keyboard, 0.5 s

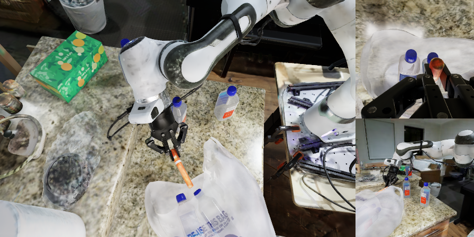R -2 675 211, 28 79 -55, 89 0 46, 18. Camera 808, 1 90 44, 100 -1 0

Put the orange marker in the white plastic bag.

> d50 f38 s24 k2 q16 l2 x17
